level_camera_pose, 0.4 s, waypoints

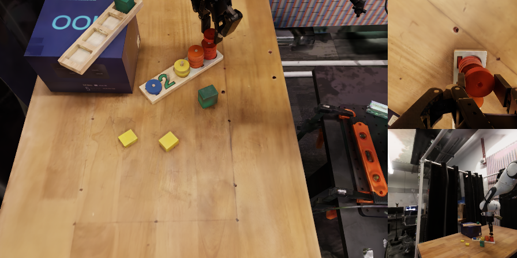R 43 470 478, 2 100 -1, 63 -2 -78, 36. Camera 552, 0 89 45, 100 0 0
R511618370502600499563498422036

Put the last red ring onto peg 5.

R510618370500600500563500422000
